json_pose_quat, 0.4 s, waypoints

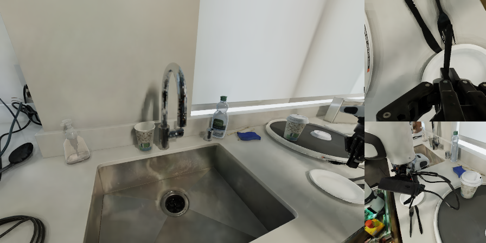R 281 -188 79, -6 7 -100, -78 62 9, 7. Camera 122 550 395, 84 -36 -40, -37 -93 5
{"arm": {"position": [0.281, -0.188, 0.079], "rotation": [0.013, 0.435, -0.899, -0.044], "gripper": 0.007}}

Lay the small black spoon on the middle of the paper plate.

{"arm": {"position": [0.269, -0.144, 0.070], "rotation": [0.018, 0.428, -0.903, -0.044], "gripper": 0.000}}
